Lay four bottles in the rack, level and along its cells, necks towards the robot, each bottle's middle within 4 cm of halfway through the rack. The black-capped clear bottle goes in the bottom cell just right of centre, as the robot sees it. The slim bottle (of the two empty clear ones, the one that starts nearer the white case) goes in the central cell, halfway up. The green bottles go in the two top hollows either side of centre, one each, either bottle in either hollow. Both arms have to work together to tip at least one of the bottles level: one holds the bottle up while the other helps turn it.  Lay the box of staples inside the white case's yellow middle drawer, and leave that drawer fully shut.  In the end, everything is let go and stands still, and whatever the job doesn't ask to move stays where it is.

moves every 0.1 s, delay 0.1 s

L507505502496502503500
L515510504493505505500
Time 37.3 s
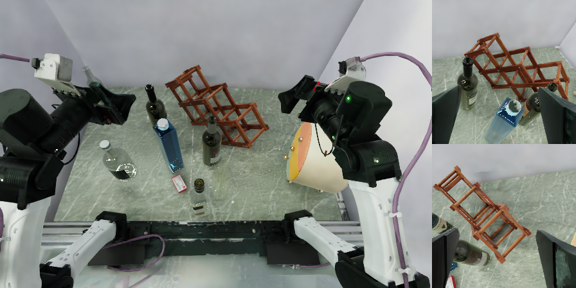C559 R555607354488523597595530505087 L439599344538505592591481464086

L525518507487507510500
L532521508484509513500
L534523507483509516500
L532526506483508518500
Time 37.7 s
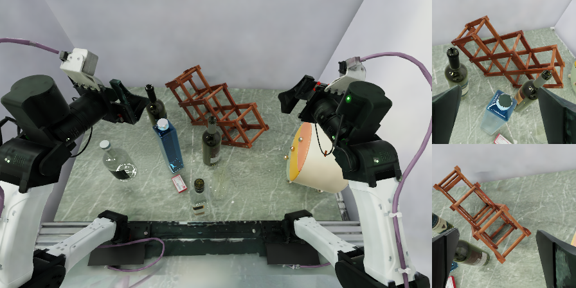C559 R555607354488523597595530505087 L449604347546520587589482457086

L519520502488505514500
L519519499488505514490
L520521499488505515490
L520509495492506512493
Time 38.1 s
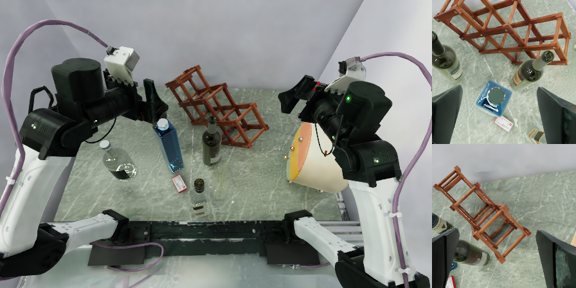C559 R555607354488523597595530505087 L458613351548542577587486453081

L524515498490506513494
L523521498488505515494
L522516498490505513495
L525520498490506514500
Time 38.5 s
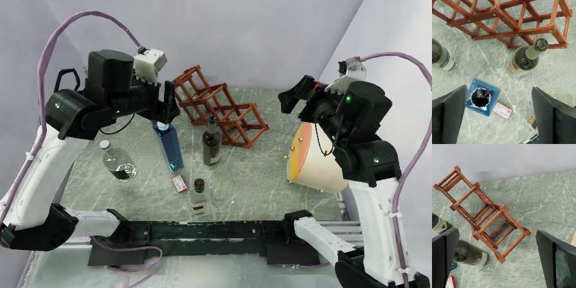C559 R555607354488523597595530505087 L468619351548556567585490448072

L524523497489506514500
L524519496490506513500
L526523497490506513500
L525527497490505513500
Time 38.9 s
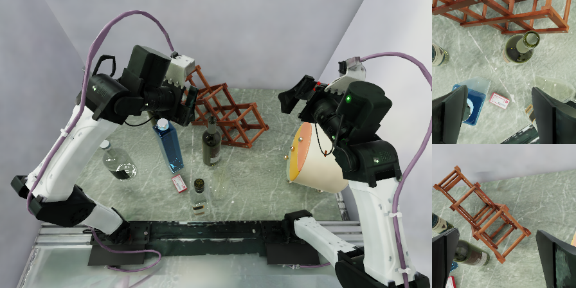C559 R555607354488523597595530505087 L477626352544570557582493444072

L525526496490505513500
L518518496493504510500
L513516498495503508500
L508514498497502506500
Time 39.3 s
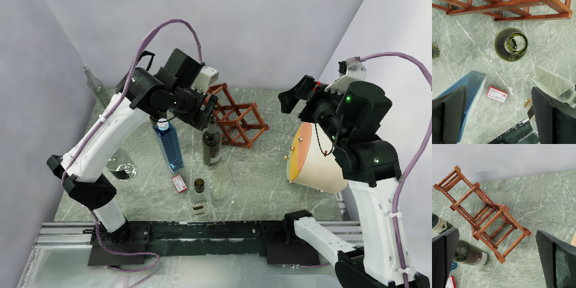C559 R555607354488523597595530505087 L486636353539580546579497439072

L508511500498502504500
L510510501499502503500
L509509502499502502500
L509506501
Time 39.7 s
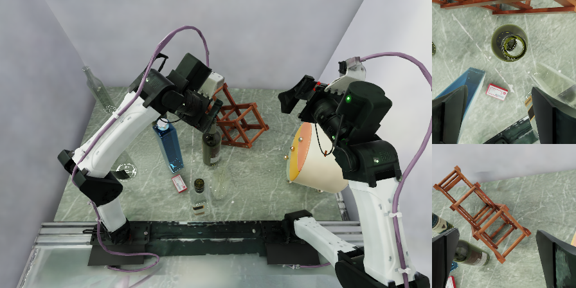C559 R555607354488523597595530505087 L488641354535583542579498439072

L509504501500501501500
L510504501
L510506502500502501500
L510504503
